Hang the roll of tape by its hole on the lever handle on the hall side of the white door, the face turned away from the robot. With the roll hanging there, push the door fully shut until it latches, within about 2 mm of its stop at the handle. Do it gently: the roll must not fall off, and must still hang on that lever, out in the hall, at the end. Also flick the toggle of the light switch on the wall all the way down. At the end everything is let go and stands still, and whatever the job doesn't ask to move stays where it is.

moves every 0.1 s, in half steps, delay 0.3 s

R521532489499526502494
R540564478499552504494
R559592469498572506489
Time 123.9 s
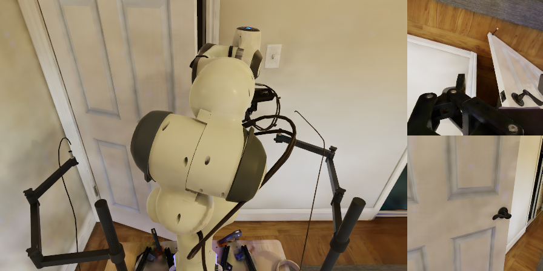C532 R528614452499599517404503474089e493558327

R568608464498580506494
R569612462499584504489
R569612462498586503494
R569610462498588503488
R569610462498588503493
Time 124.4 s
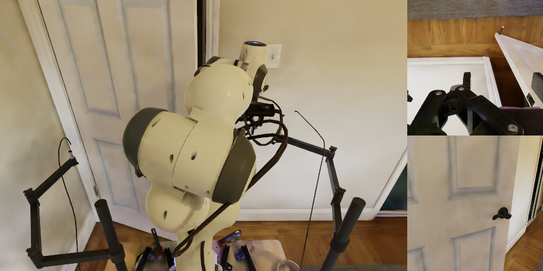C532 R537628447500599514401498513075e489557329

R568608461497586500489
R569608459497586500494
R567606455496584499489
R566606453496584499494
R564604446495582496489
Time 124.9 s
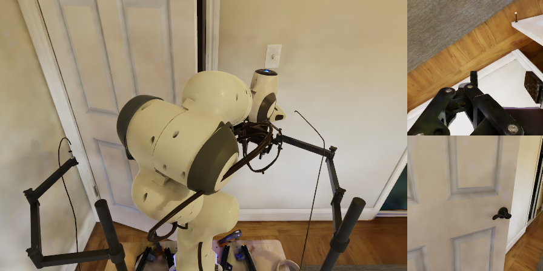C532 R548646441503599512420495559059e484555334

R564602443496580495494
R560600438496578492490
R557598433494576491495
R553596427494574488500
R550596422494572485500
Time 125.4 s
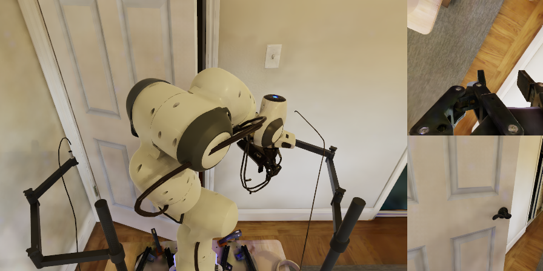C532 R560665432507599507461496592045e484551345

R547592415493568482500
R542588412493566482500
R536580410495558481500
R531572410493554480500
R526566417495548481500
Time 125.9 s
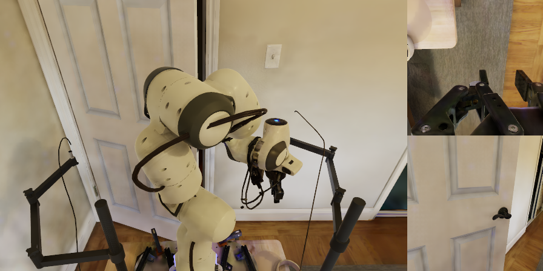C532 R570682417517599498506501600040e487549357

R522560421495544481500
R520558427496540482500
R521556430496540482500
R523554434498538483500
R529550439497536485500
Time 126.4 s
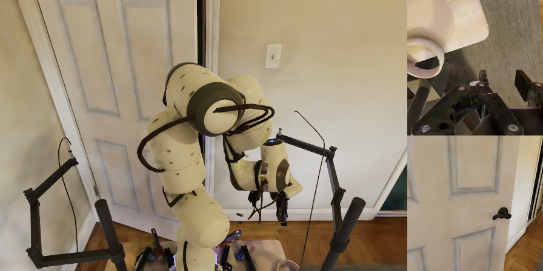C532 R577696398528595484541503591040e496549367

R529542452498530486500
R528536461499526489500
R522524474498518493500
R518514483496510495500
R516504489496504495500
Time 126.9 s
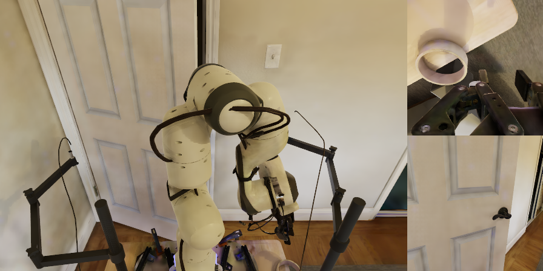C532 R579705387532592476559500580040e506550370

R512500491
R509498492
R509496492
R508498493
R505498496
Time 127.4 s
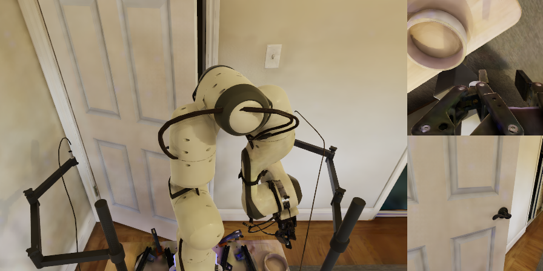C532 R580707386532591475562500578040e510551371

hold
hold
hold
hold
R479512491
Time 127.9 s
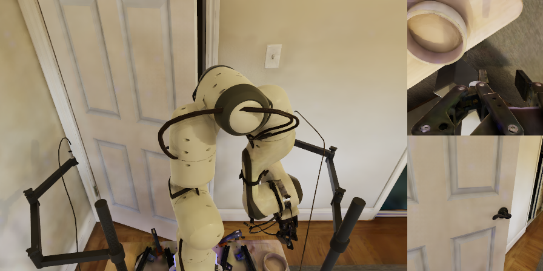C532 R581706385533590473563500578040e510551371

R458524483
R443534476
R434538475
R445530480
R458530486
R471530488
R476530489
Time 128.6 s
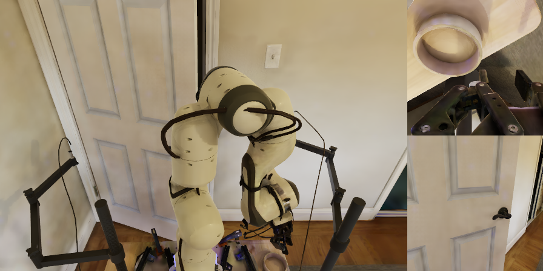C532 R574711382534590473562500578040e513552372

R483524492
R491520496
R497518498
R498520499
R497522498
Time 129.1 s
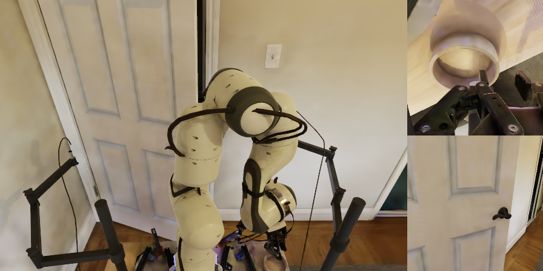C532 R571716380534590473562500578040e517554373

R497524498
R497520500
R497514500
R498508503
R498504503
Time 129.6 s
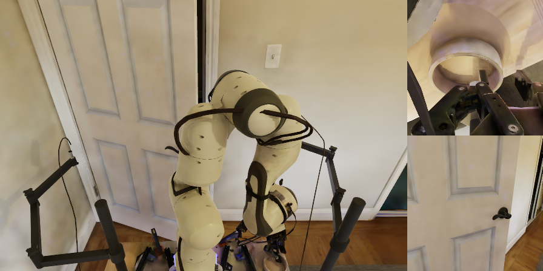C532 R571719379534590473563500578040e520555374

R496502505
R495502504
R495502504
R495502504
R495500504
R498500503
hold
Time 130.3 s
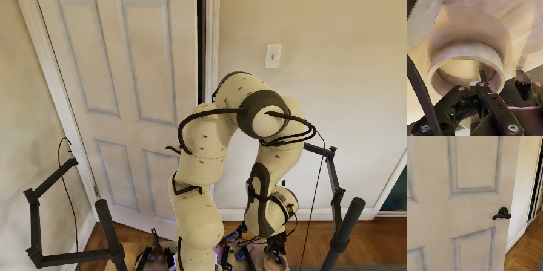C532 R571720379533590473563500578040e522556375

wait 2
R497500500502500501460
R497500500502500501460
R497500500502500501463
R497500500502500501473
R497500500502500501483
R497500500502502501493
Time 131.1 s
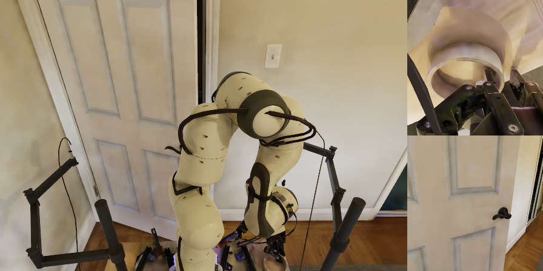C532 R571720379533590473563500578023e522556375

R497500500502502501493
R497500500502502501493
hold
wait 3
R498474509
R497450518
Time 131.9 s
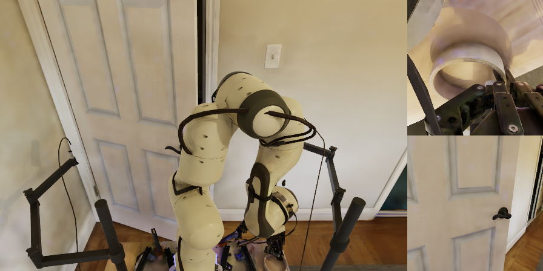C532 R571720380533591474563500578008e522556375

R486436547504496505493
R479426570505492506493
R469426590507488508493
R459432600508486509493
R455440599508486509493
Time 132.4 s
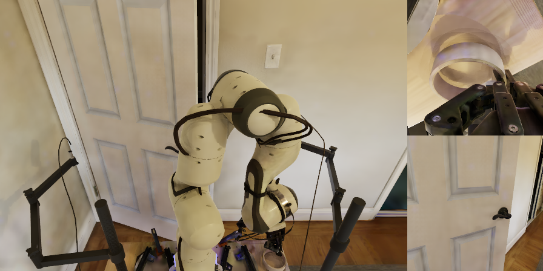C532 R570717384529593476565499576008e518554374

R453446595507486510493
R452452592509486512493
R451454594507486513493
R446456597509486514493
R442456602508486516493
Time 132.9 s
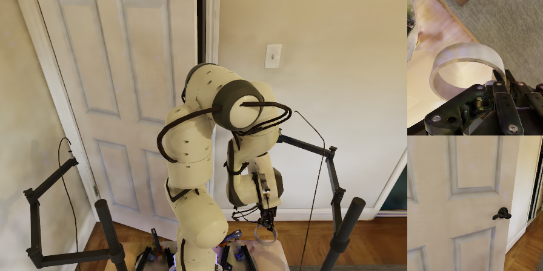C532 R564707407523597487561496579008e504550373

R435456611508486519493
R432454622507486520493
R427454635507484523493
R424456646506484525493
R417460651507486528493
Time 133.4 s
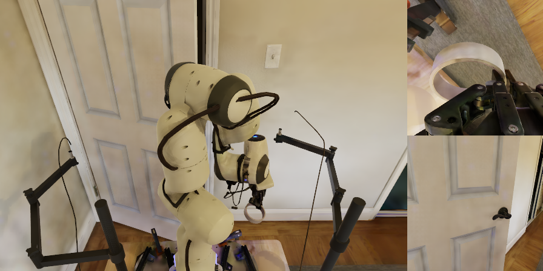C532 R555699430514599499557492582008e497549374

R414464656507486528493
R410474660505486529493
R408480664504486531493
R406486665503486532493
R405488667503486532493
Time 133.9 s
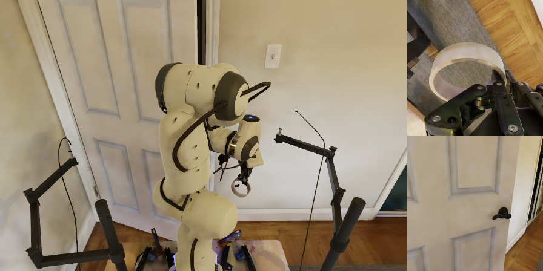C532 R544691456504599509554490584008e495549376

R406490665503486535493
R408490664505486539493
R411492659509486544493
R415492657511484548493
R420494650512482554493
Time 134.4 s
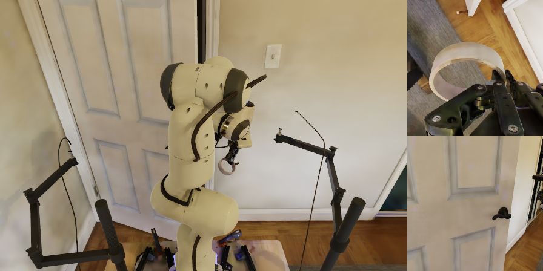C532 R529685488487598517552492585008e498553390

R423494647513482558493
R429496642516480565493
R432494639519480570493
R437494635521480571493
R438492634523480573493
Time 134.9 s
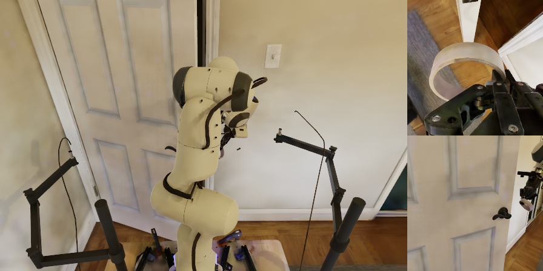C532 R519682513461589524549498587008e505561405

R441490621520482566493
R443488610519484560493
R449486590517486551493
R451484574516486542493
R460482550511488531493
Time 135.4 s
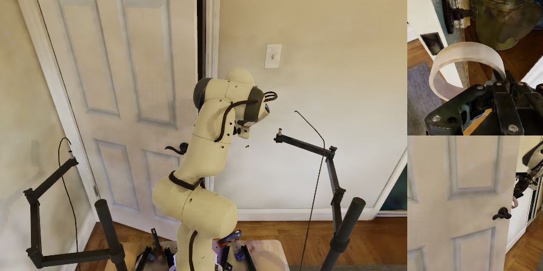C532 R513682532433568529543504590008e517574418

R463480532510490523493
R465478519507490518493
R464476510506492515493
R465476506506492515493
R465480503505492514493
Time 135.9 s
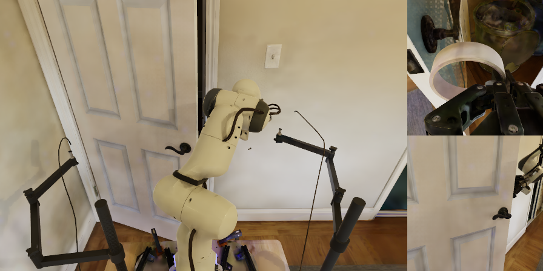C532 R511683541423556531540505591008e523585425

R473486502504492511493
R483494502502496507493
R492498501
hold
hold
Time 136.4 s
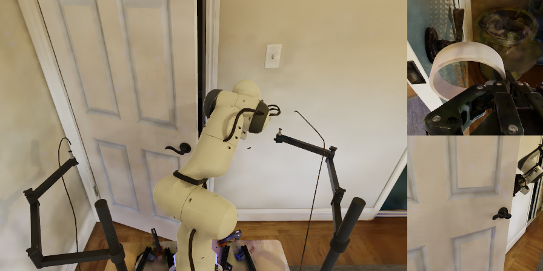C532 R508680542419551529537505593008e523586425

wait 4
R467478507504486505493
R433458515509470512493
R416448524512464514493
R415456528511462511493
R429474527510466507493
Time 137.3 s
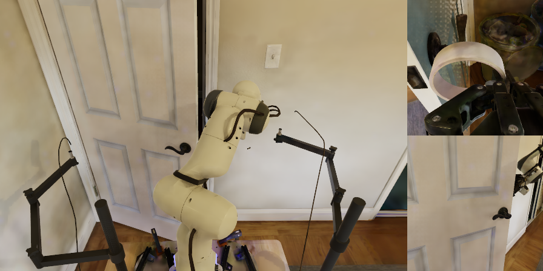C532 R504678543417548527534505594008e524588426

R431486525508470503493
R429492527506472502493
R442500523503478500493
R435504526502484497493
R430510529499488494493
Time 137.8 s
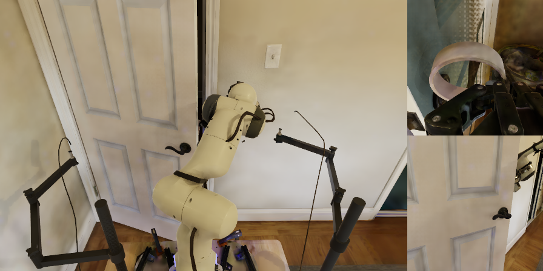C532 R488667547408537513514499599008e522594431

R443512522496492495493
R436514524495496494493
R432516526493498492493
R446518524493500492493
R439518531494502491493
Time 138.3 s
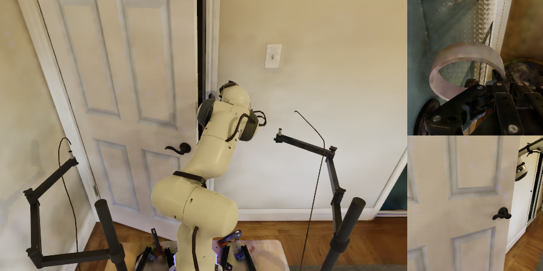C532 R474664551406533506505495600008e518600436

R429518537496504492493
R443518532496504492493
R436520534496504492493
R432522536495504494493
R440534535495506494493
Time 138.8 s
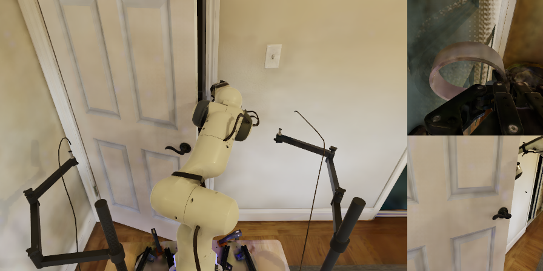C532 R462664554406534504503496600008e513603439

R447544533495506494493
R464558528495506494493
R479566524496506495493
R493572520496506495493
R499576517496504495493
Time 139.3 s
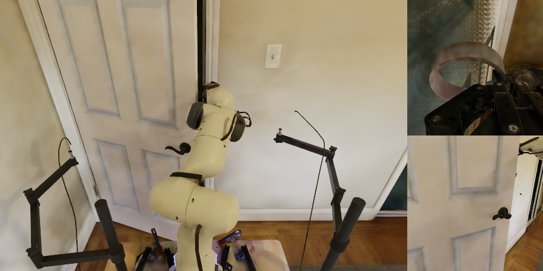C532 R452667557406535504502496600008e508606441

R509572512499504494493
R516566509500502493493
R532554501500502493493
R545540497500502493493
R558530489500502493493
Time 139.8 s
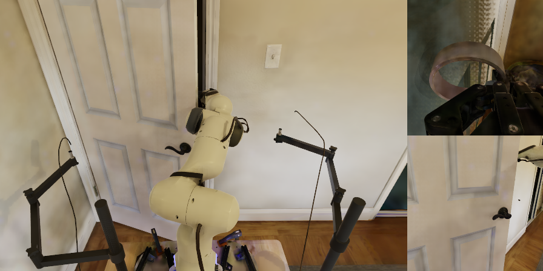C532 R451679558406534504504498600008e508612443

R567522481500500493493
R568522474500498493493
R568524467498496493493
R561530466498496493493
R551534466496496492493
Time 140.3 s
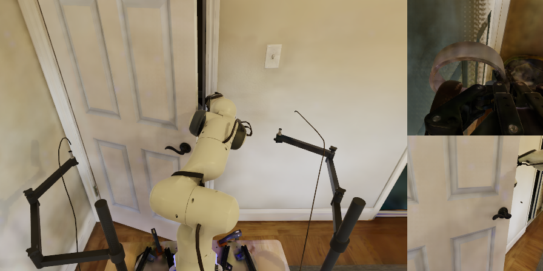C532 R461682558406534507506497600008e512614442

R539536469496496492493
R525540474496496492493
R515542477496494492493
R511542479497494490493
R507536480497494490493
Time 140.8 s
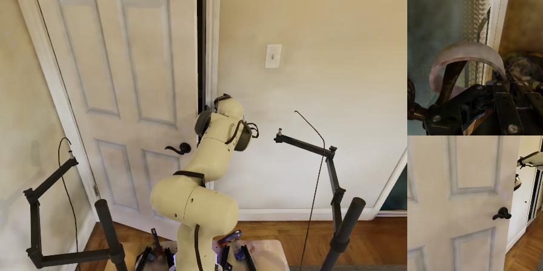C532 R471684556406533508507497600008e516615441

R507534485497496490493
R505534486497496490493
R507536488497496490493
R507540488497496490493
R506536489499496492493
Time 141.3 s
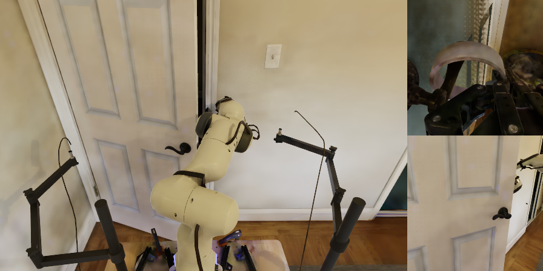C532 R472688554406533507507497600008e517616441

R504530491499496492493
R505524494499496492493
R505520494499496492493
R504518495497496490493
R505518494497496490493
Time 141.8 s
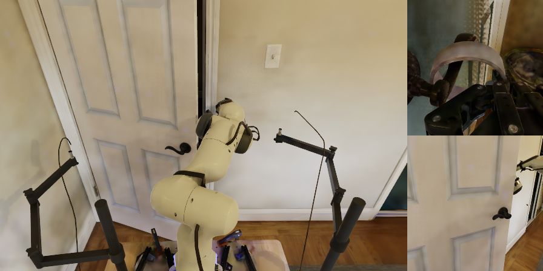C532 R472690554406533507506497600008e517617441

R504516495498498493493
R501512498
R497508500
R497506500
R498502503
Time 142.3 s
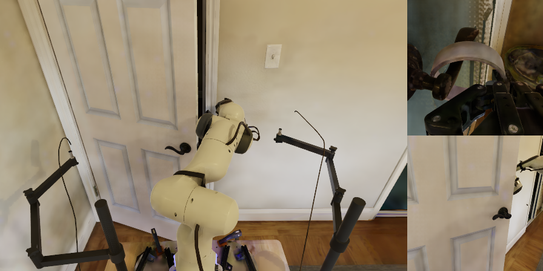C532 R473692553407536506505497600008e517618441

hold
hold
hold
hold
hold
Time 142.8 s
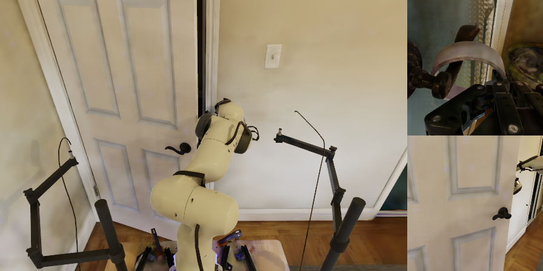C532 R473693553407537505504497600008e516618442

hold
R500500500500500500517
R500500500500500500517
R500500500500500500517
R500500500500500500507
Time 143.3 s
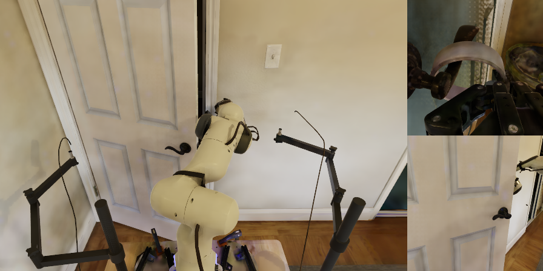C532 R473693553407537505505498600008e516618442

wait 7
R521492499
R540484498
R562472492500502497500
R575462481498504496500
R588444457494512488500
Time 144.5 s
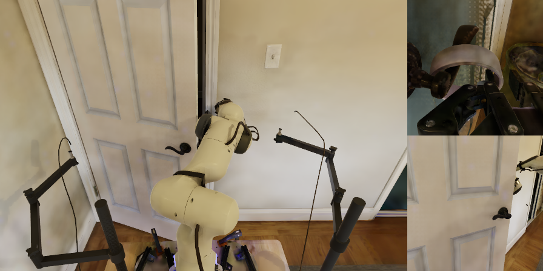C532 R474693553407537506505498600025e517618441

R593426435491518478500
R593414415489524471500
R591408401487528467500
R577416395487528470500
R565430396488526473500
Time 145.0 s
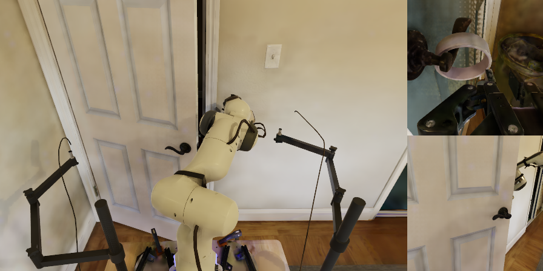C532 R489687553411543512512498599025e520610438

R546450407491522478500
R532464419492518484500
R514480435493514490500
R502490451496508495500
R496498462497506498500
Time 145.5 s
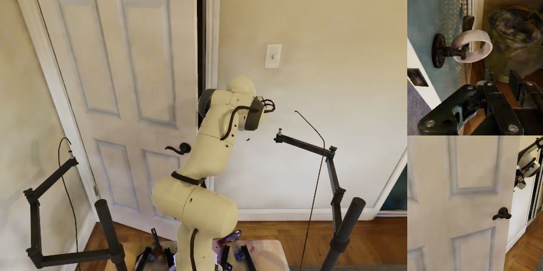C532 R505673543422558521526499597025e519585427

R495500471
R497498475
R497494478
R496492479
R493496482
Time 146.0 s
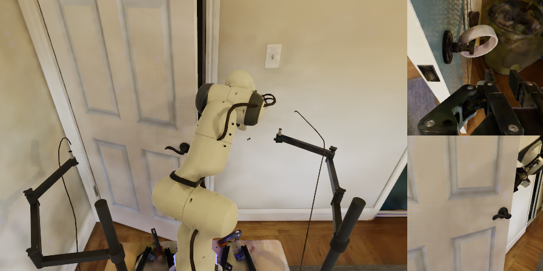C532 R506672539425562523529501596025e517578422

R494500488
R495504494
R497504500
R500504503
R501502506
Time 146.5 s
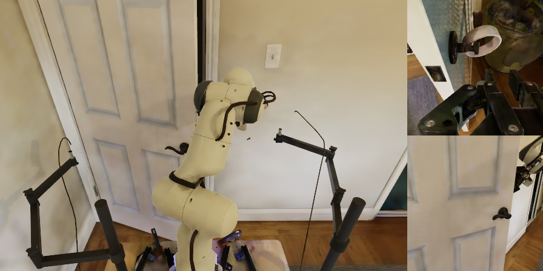C532 R506671536425562523530501595025e516576420

R501500506
R501502506
R501502506
R501502506
R501502506
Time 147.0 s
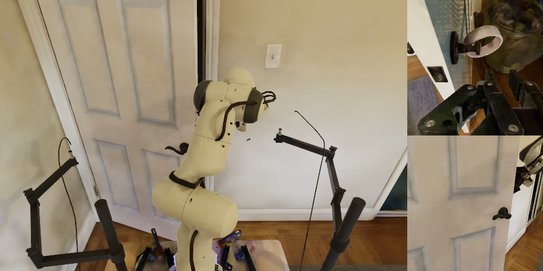C532 R506671535425562524531501595025e516575420

R501502506
R501502506
R501502506
R501502506
R501502506
R501502506
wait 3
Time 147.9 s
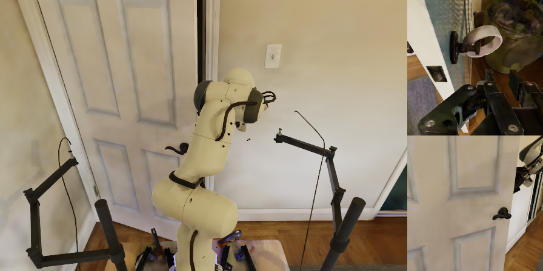C532 R506671536425562524531501595025e516576420

hold
R497498498
R497498498
R499486469515494484492
R501476443530488467492
R500464414541486453486
R495452388547484445491
